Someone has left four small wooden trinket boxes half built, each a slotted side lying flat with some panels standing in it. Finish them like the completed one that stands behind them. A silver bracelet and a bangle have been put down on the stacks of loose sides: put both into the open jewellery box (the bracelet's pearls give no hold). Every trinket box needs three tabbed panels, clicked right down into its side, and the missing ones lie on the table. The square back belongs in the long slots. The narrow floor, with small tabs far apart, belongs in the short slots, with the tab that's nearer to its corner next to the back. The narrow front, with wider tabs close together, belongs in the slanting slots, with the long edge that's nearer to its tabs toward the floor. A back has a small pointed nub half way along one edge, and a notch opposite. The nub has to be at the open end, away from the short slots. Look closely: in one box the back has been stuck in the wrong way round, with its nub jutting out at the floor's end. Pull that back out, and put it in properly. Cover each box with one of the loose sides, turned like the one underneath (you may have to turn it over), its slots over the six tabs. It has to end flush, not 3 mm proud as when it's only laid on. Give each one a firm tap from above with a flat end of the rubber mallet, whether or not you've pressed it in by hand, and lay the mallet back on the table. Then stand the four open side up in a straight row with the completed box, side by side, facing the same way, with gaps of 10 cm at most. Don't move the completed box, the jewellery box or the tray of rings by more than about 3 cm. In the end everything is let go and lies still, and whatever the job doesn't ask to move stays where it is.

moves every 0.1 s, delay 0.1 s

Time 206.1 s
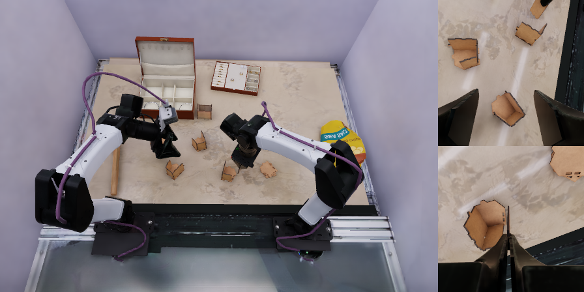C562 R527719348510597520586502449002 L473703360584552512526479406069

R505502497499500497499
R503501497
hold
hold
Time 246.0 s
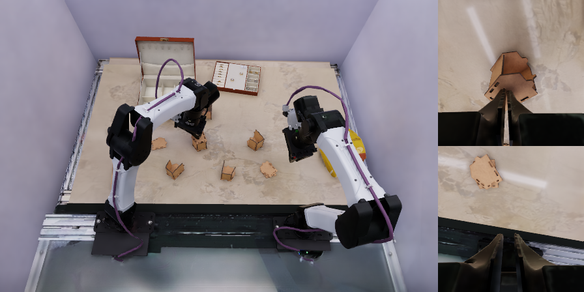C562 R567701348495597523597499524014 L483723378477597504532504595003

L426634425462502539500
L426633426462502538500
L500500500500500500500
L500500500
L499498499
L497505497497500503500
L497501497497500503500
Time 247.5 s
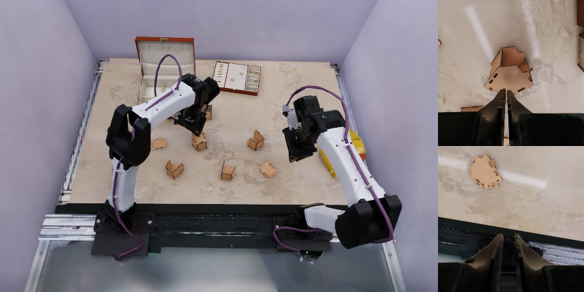C562 R567701348495597523597499524014 L483719378477597504532503595003

L496505496497500503500
L497505496497500503500
L497505497497500503500
L498506498498500502500
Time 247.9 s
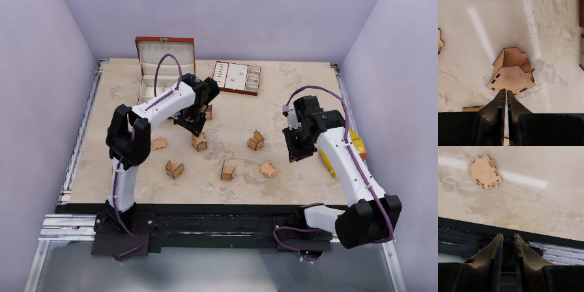C562 R567701348495597523597499524014 L483718377477597504532504595003

L498507499
L498507499
L499506499
L499504499
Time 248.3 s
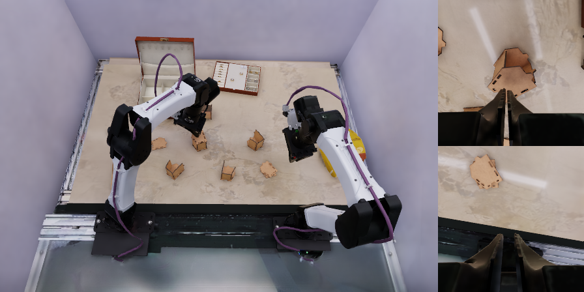C562 R567701348495597523597499524014 L483719377476597502532506595003

L499503499
L499502499
hold
hold
hold
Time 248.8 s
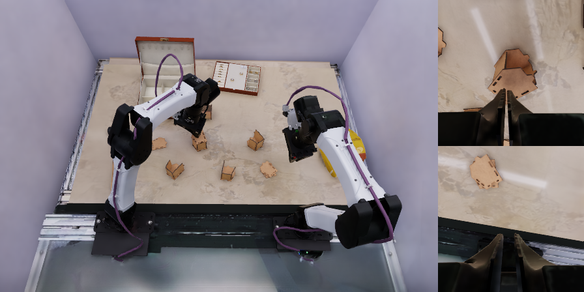C562 R567701348495597523597499524014 L483720377475597502532506595003

hold
hold
L500499502
L500499502
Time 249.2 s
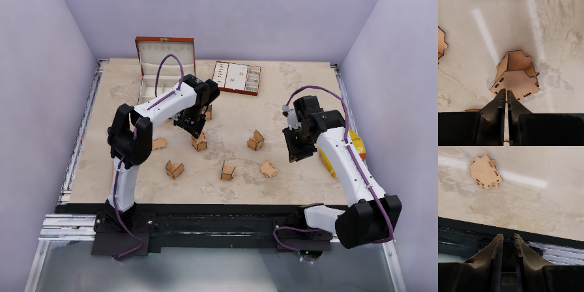C562 R567701348495597523597499524014 L482720377475597501532507594003

L501499502
L501499502
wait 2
L501499504502500499500
L502499507504499497500
L502501507504499497500
L501502505503499498500
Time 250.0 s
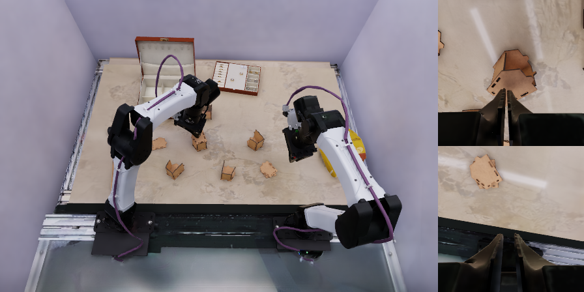C562 R567701348495597523597499524014 L483721377476597502532506595003

L500499504503500498500
L500498504
L499498503
L499496503
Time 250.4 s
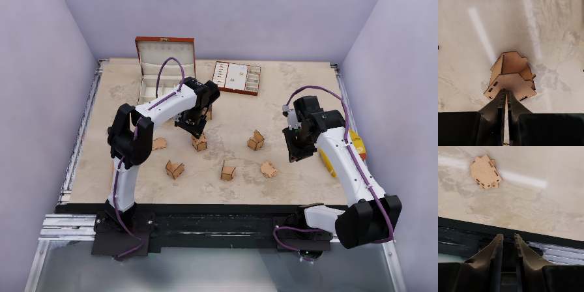C562 R567701348495597523597499524014 L483723378476597503532505595003

L494510499499499502500
L490523495495500505500
L483541487491500510500
L476558480486500514500
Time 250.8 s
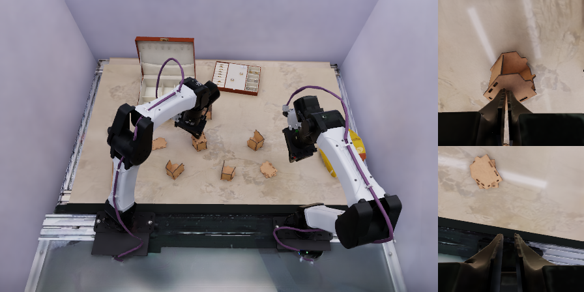C562 R567701348495597523597499524014 L483723378477597504532504595003

L470569474483500517500
L466578470481500520500
L464579467480500521500
L461583465478500522500
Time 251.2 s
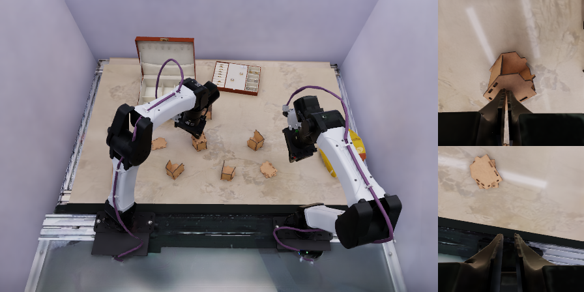C562 R567701348495597523597499524014 L483723378477597505532503595003

L442608444470501531500
L424633424461502539500
L500500500500500500500
L500500500500500500500
L499498499
L497503497497500502500
L497503497497500502500
L497503497497500502500
L497499497497500502500
L497494497497500502500
L497491497497500502500
L498488497497500502500
L498490498498500502500
L499491498
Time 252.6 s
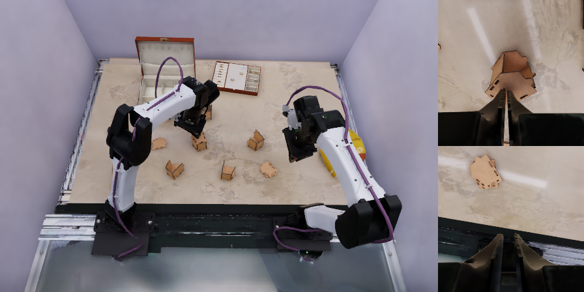C562 R567701348495597523597499524014 L483721378476597504532504595003

L498494498
L499495499
L499496500
L500496500
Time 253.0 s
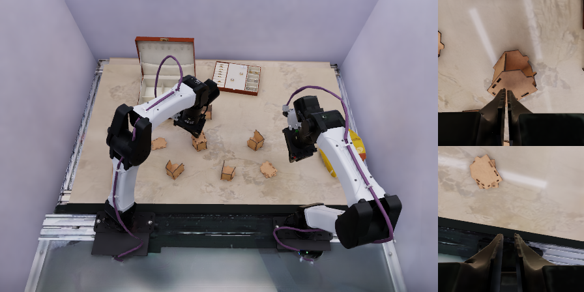C562 R567701348495597523597499524014 L483720377476597503532505595003

L500497500
L499497500
L499497500
hold
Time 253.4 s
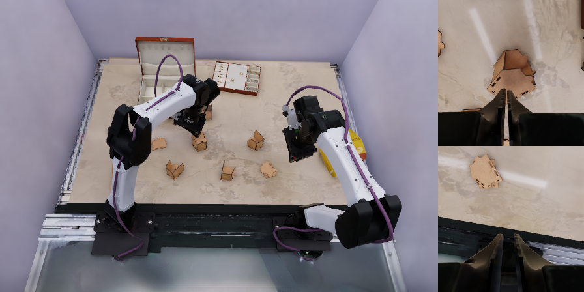C562 R567701348495597523597499524014 L483719377476597503532505595003

hold
hold
hold
hold
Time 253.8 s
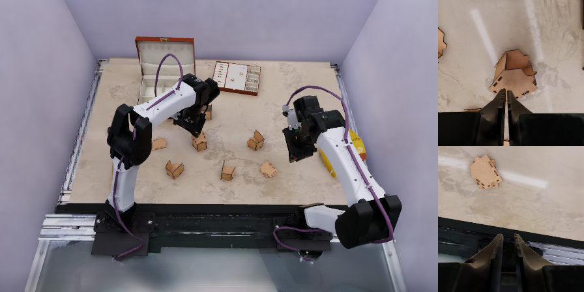C562 R567701348495597523597499524014 L482719377475597502532506595003

hold
L502502502501499498500
L503504502503499497500
L503506502503499497500
L502507502503499497500
L502505501502499497500
L502503501502499497500
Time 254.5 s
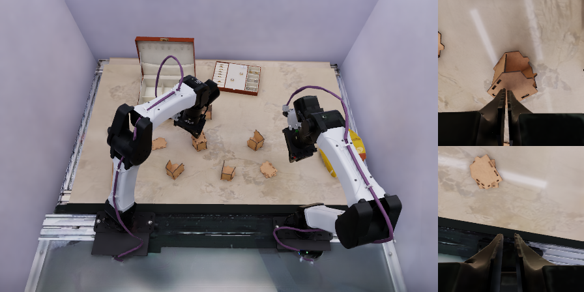C562 R567701348495597523597499524014 L482721377475597503532506595003

L502502501502499498500
L501503500
L496516495498499501500
L492529491495499504500
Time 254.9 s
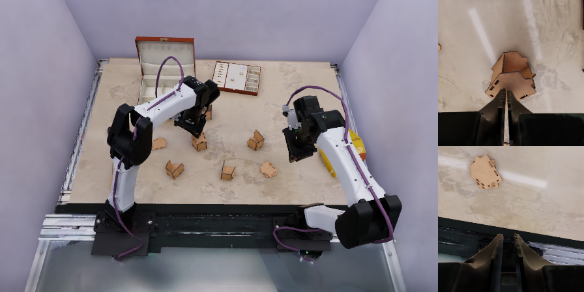C562 R567701348495597523597499524014 L483722378476597503532505595003

L485545484491500509500
L479558480488500512500
L474569473484500515500
L469579468482500518500
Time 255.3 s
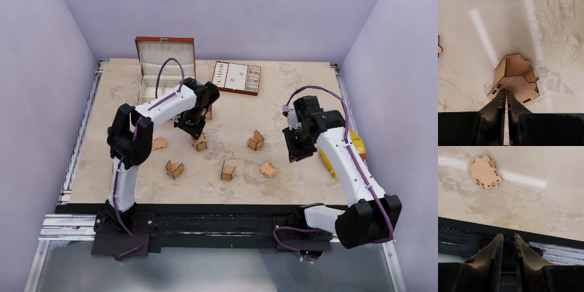C562 R567701348495597523597499524014 L482723377475597503532505595003

L470574469483493518500
L471573468484485519500
L470573469482501517500
L470574471480518516500
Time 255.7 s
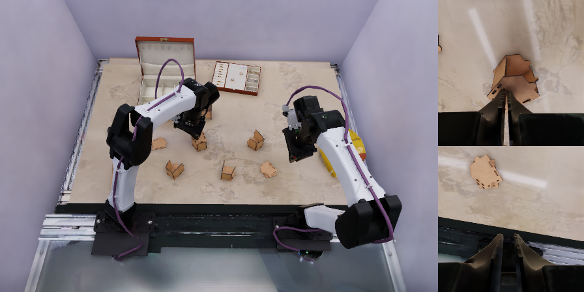C562 R567701348495597523597499524014 L482723377475597503529505596003

L478557479485513512500
L486540485490501508500
L475562473485496514500
L465583463480496520500
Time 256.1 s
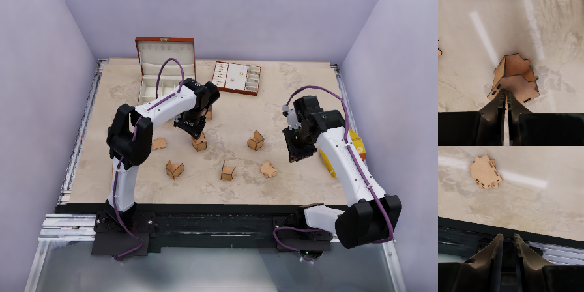C562 R567701348495597523597499524014 L482723377475597504536505593003

L447610444471497529500
L429632424464498536500
L429631424464498536500
L500500500500500500500
hold
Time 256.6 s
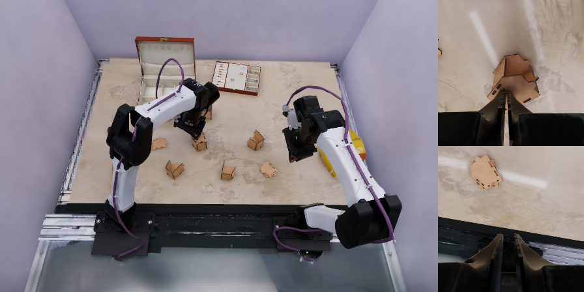C562 R567701348495597523597499524014 L482723377475597504535505594003

L499498499
L498504496498500502500
L497504496498500502500
L497500497498500502500
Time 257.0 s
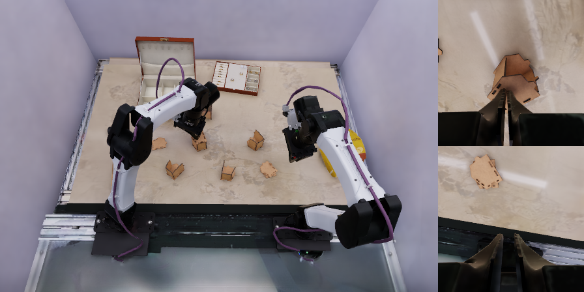C562 R567701348495597523597499524014 L482723377475597504535505594003

L497496497498500502500
L497494497498500502500
L498491497
L498491498
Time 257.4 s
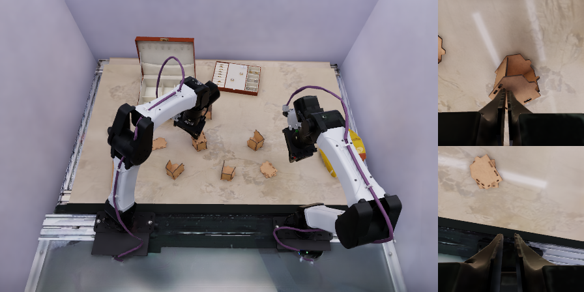C562 R567701348495597523597499524014 L482722377474596503535507594003

L498492498
L498495498
L499497498
L499498499
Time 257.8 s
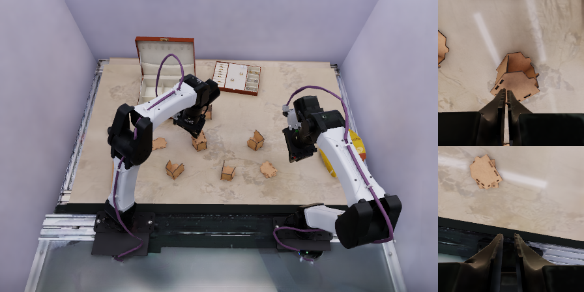C562 R567701348495597523597499524014 L481720377473596502535508594003

hold
hold
hold
hold
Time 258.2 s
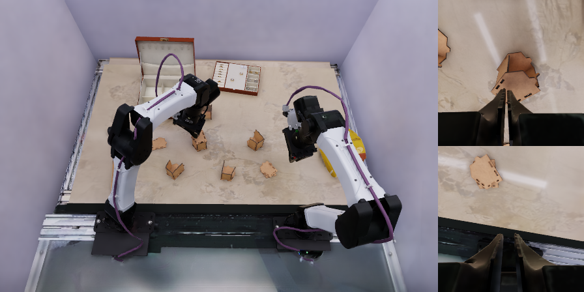C562 R567701348495597523597499524014 L481720377473596502535508593003

L501501504502497497500
L503502509504495494500
L504503509504496495500
L503505507503496495500
L503504504502497496500
L502505501501498496500
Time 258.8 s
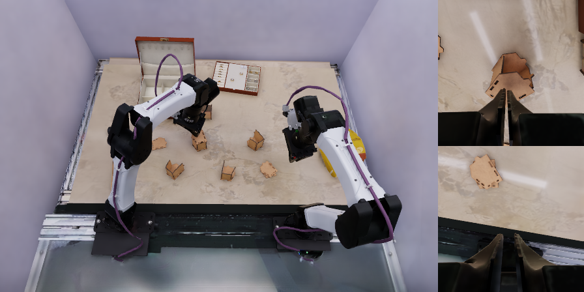C562 R567701348495597523597499524014 L482720379474597504533505594003

L502505500501498497500
L502505500501498497500
L497517496498498500500
L493530492495498503500
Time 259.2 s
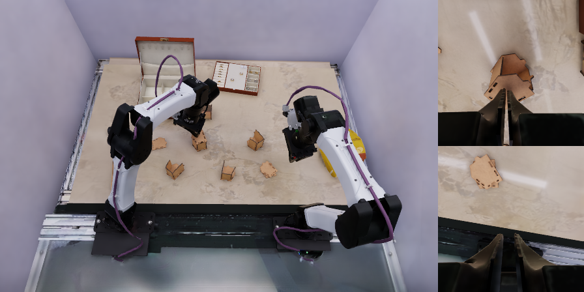C562 R567701348495597523597499524014 L482721379475597504533505594003

L486546485490498508500
L481558480487498511500
L475569474484499514500
L470580468481499517500
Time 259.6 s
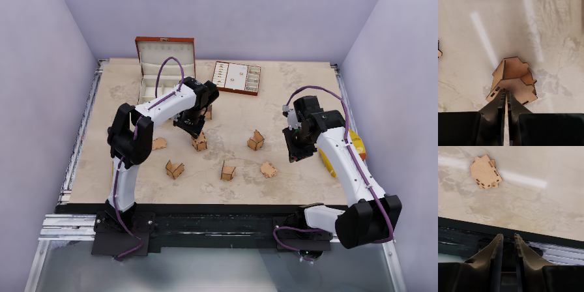C562 R567701348495597523597499524014 L481723378474596503533506594003

L472575469483491517500
L472574468484483517500
L471574469481499516500
L472574471479518514500
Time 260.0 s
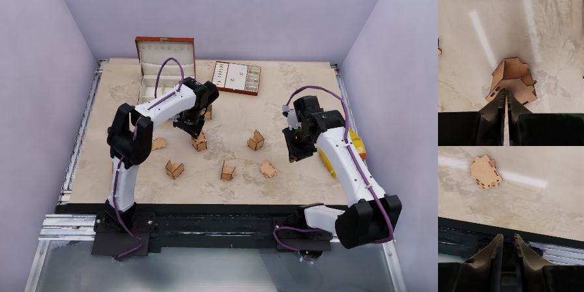C562 R567701348495597523597499524014 L481723378474596503529505596003

L480557479484512510500
L487540486490501507500
L476562474485496513500
L466584463479496519500
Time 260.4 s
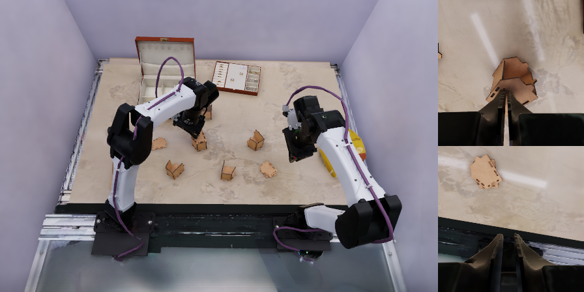C562 R567701348495597523597499524014 L481723378474596504535505593003

L448612443471497528500
L431633424463498535500
L500500500500500500500
L500500500
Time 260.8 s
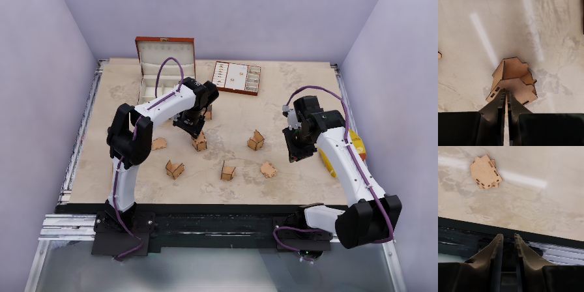C562 R567701348495597523597499524014 L481723378474596504535505594003

L500498499
L498503496498500502500
L497504496497500502500
L497504497498500502500
L497501497498500502500
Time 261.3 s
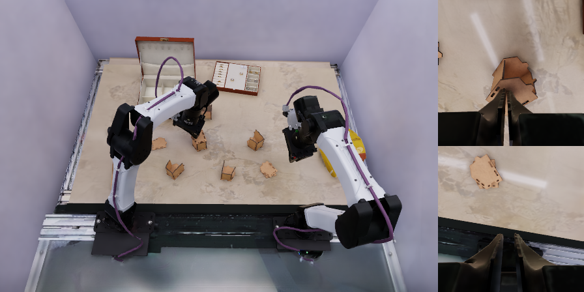C562 R567701348495597523597499524014 L481723378474596504535506594003

L497497497
L497493497
L498491498
L499491499
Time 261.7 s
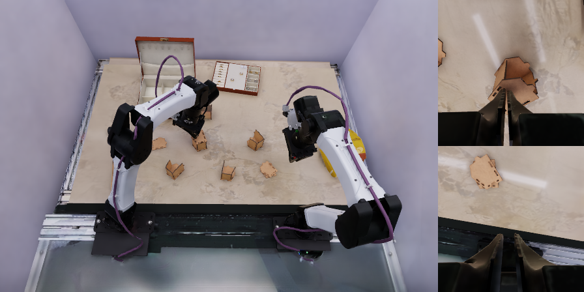C562 R567701348495597523597499524014 L481722378473596503535507594003

L499493499
L499496498
L499499498
hold
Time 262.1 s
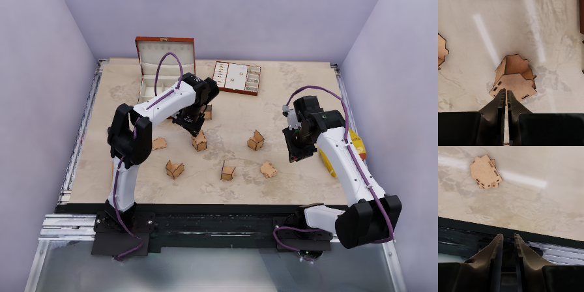C562 R567701348495597523597499524014 L481719378473596503535507594003

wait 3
L506503502501498497500
L512506504503495494500
L512507504503495494500
L511509503502496494500
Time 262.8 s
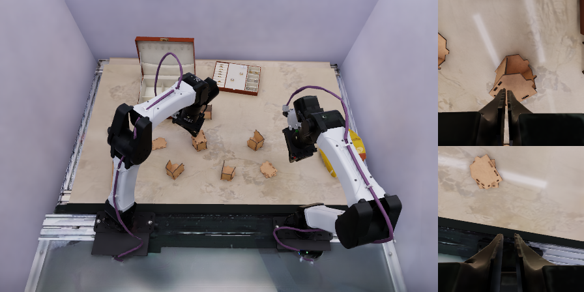C562 R567701348495597523597499524014 L481719378473596503533506594003

L508509500501498495500
L507508498500499496500
L507508498500499496500
L507506498500499496500
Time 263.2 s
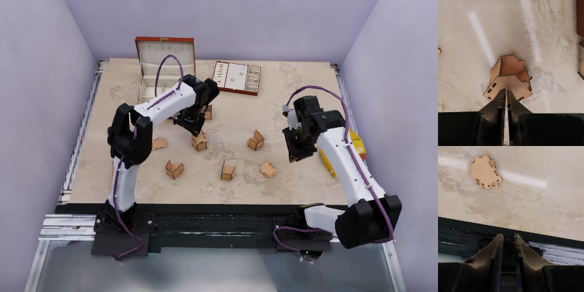C562 R567701348495597523597499524014 L482721379474596505532504595003

L502520493496499500500
L497533488493499503500
L490549481489499507500
L484561476486499511500
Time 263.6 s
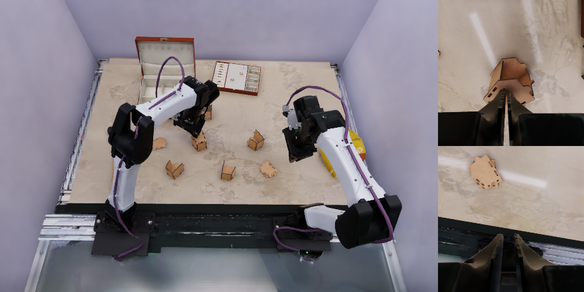C562 R567701348495597523597499524014 L481723379473596504532505595003

L479572470483499514500
L474581465480499516500
L475577465481492516500
L475576464482485517500
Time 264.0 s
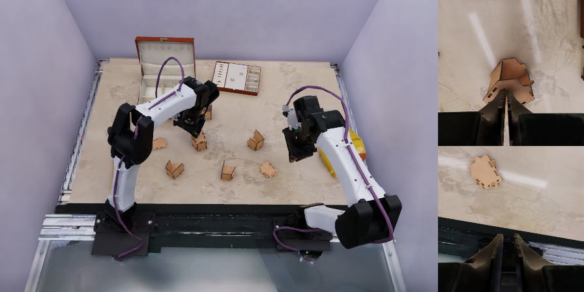C562 R567701348495597523597499524014 L481723379473596504532505595003

L475576465480500516500
L475577467478518514500
L483560475483513510500
L491542482488502506500
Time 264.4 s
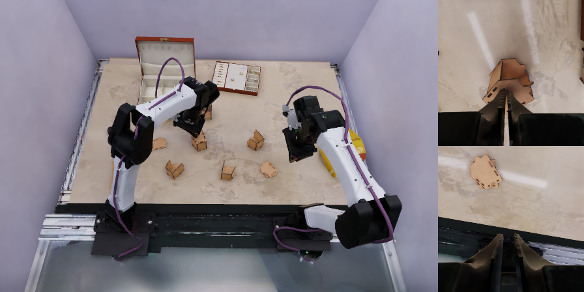C562 R567701348495597523597499524014 L481723379473596504531504595003

L480564470483497513500
L469587459478496519500
L451612440470497527500
L433636420462498535500
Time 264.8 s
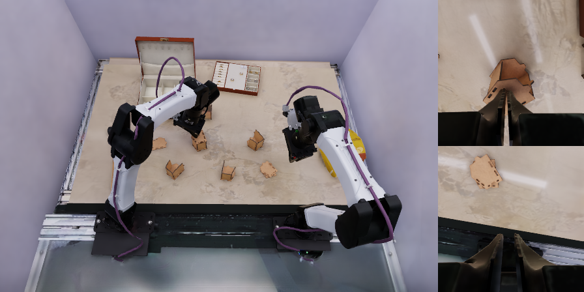C562 R567701348495597523597499524014 L481723379473596505534505594003

L500500500500500500500
L500500500500500500500
L500498499
L498504496498500502500
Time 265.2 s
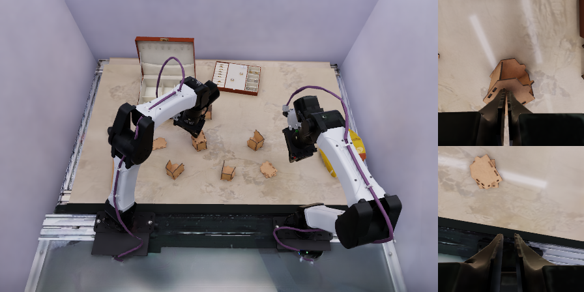C562 R567701348495597523597499524014 L481723379473596505533505594003

L498504496497500502500
L498505496
L498501497
L498497497
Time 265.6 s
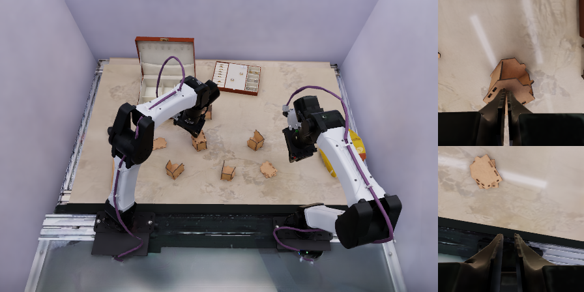C562 R567701348495597523597499524014 L481723379472596504533505594003

L498494497
L498490497
L499490498
L499492498
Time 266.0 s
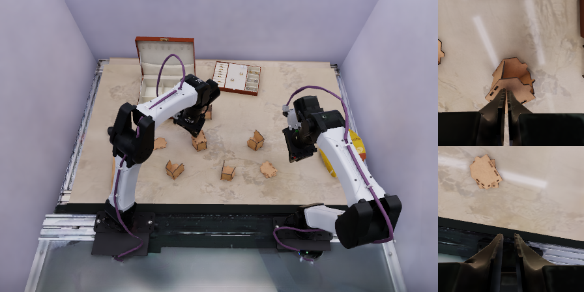C562 R567701348495597523597499524014 L481721379471596503533507594003

L499495498
L499497498
L500498499
hold
